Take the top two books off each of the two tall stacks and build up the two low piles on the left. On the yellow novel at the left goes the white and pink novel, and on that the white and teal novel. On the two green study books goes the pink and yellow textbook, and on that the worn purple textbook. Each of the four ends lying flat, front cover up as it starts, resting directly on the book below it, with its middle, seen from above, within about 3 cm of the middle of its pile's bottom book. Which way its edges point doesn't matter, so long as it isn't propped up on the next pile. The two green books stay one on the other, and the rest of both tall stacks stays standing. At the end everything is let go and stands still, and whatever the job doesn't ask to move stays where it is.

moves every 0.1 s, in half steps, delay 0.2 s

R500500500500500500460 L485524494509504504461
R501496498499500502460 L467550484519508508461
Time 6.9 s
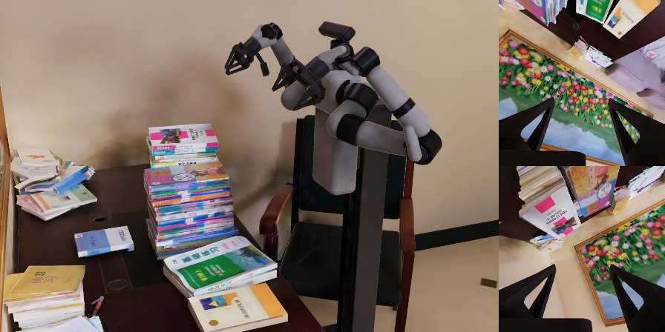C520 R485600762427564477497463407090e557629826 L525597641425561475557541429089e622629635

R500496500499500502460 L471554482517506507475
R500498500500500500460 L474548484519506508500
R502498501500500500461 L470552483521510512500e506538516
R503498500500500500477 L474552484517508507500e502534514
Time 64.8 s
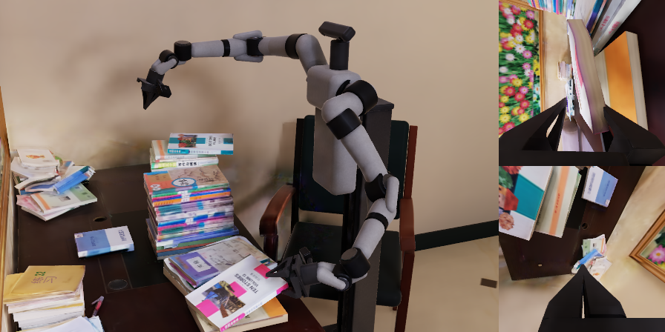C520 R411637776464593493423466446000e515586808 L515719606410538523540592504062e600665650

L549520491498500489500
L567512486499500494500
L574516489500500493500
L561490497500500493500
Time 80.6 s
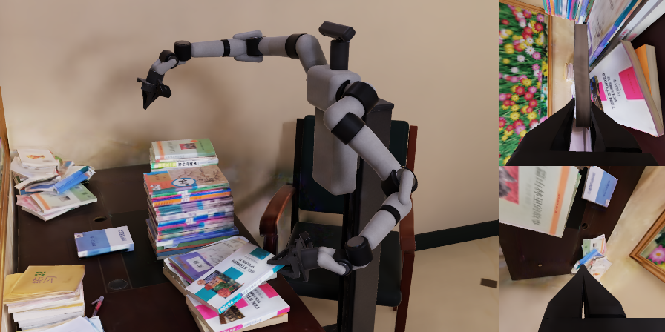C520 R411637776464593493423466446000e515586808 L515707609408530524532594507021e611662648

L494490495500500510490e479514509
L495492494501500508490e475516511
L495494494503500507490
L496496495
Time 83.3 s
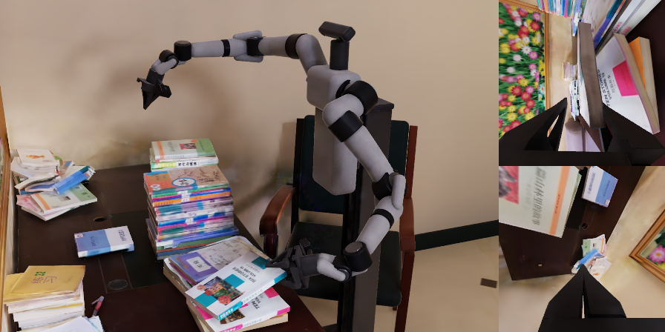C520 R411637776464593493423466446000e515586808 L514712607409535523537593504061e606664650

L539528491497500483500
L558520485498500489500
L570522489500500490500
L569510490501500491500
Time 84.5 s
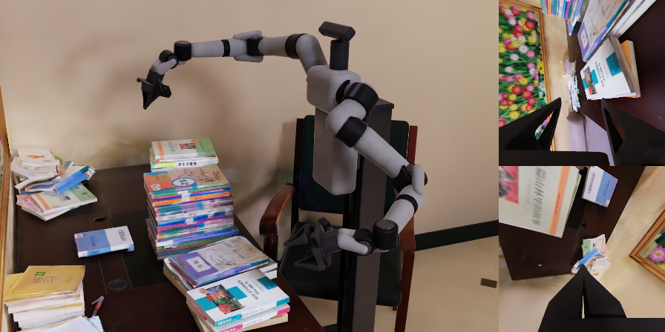C520 R411637776464593493423466446000e515586808 L528691603412542522543590501066e620659651

L516534502501498488500
L514530501501498491500
L514528501501498491500
L512522501501498491500
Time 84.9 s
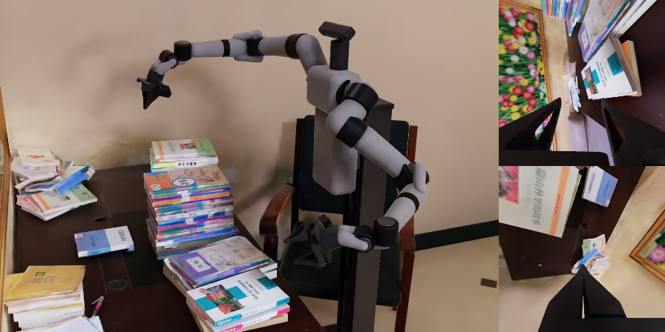C520 R411637776464593493423466446000e515586808 L528692603413543522545590500066e621658651

L507514500
L503506500
hold
hold
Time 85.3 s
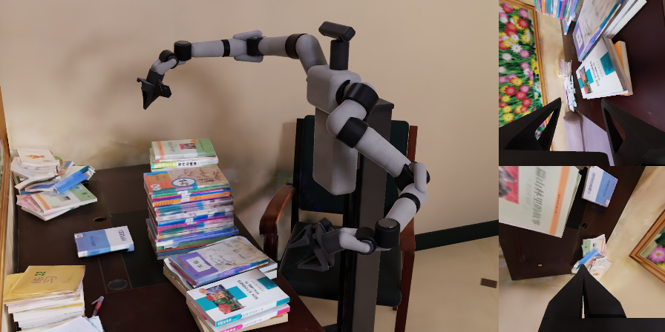C520 R411637776464593493423466446000e515586808 L530696603414546522548588501066e621658651

hold
hold
hold
hold
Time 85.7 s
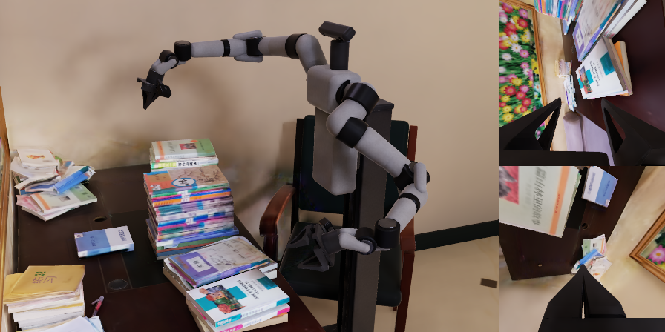C520 R411637776464593493423466446000e515586808 L530696603414547522548588501066e621658651

hold
hold
hold
hold
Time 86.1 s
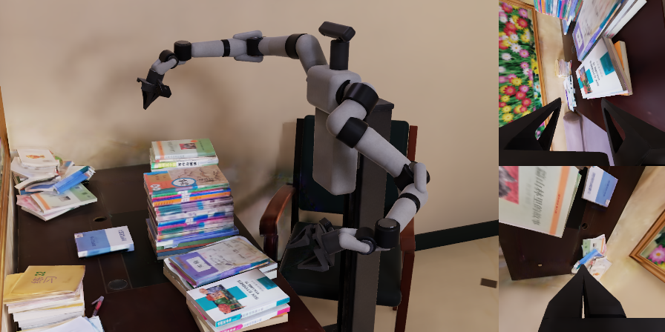C520 R411637776464593493423466446000e515586808 L530696603414547522548588502066e621658651

hold
hold
hold
hold
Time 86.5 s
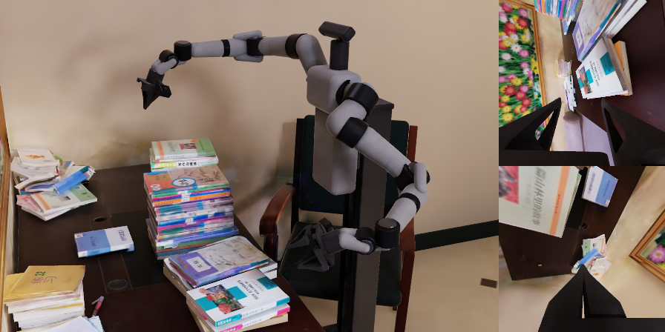C520 R411637776464593493423466446000e515586808 L530696603414547522548588502066e621658651

done
